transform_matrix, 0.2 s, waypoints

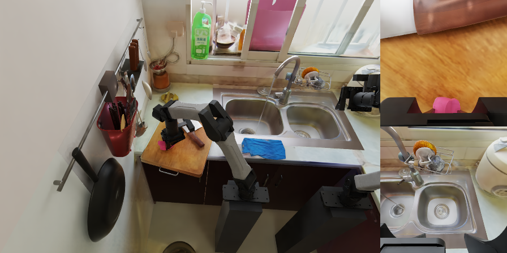R 334 -224 242, 76 -3 -65, -2 -100 2, 73. L 217 597 39, 2 -2 -100, -88 -48 -1, 29. Camera -446 426 963, 65 5 -75, 7 -100 0
right matrix: 0.649 -0.023 0.760 0.334 -0.001 -1.000 -0.029 -0.224 0.760 0.018 -0.649 0.242; gripper: 0.073
left matrix: 0.483 -0.876 0.015 0.217 -0.876 -0.483 -0.017 0.597 0.022 -0.005 -1.000 0.039; gripper: 0.029

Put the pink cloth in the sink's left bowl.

right matrix: 0.651 -0.023 0.759 0.334 -0.001 -1.000 -0.029 -0.224 0.759 0.018 -0.650 0.242
left matrix: 0.489 -0.868 0.086 0.221 -0.871 -0.482 0.097 0.604 -0.043 -0.122 -0.992 0.099; gripper: 0.000
